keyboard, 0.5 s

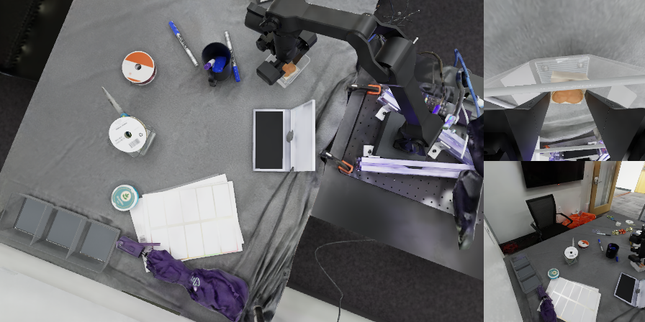R 140 823 329, 20 97 -16, 71 -4 70, 53. Camera 855, 0 100 6, 100 0 0

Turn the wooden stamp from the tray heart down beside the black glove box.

> a1 r2 s1 k1 j1 x15
